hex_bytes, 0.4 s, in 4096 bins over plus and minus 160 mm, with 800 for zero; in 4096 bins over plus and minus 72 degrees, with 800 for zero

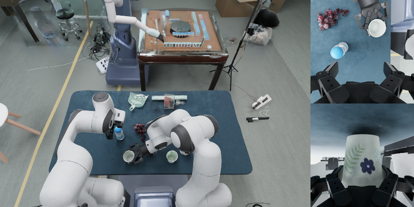R -169 1190 365, -89 33 -33, 34 -1 -94, 69. L -235 951 447, -1 100 -3, -7 -3 -100, 85. Camera 1256, 1 83 56, 100 -1 0

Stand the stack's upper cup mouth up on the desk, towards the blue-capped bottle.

8B78027357FD8207FC313800800800800800800003
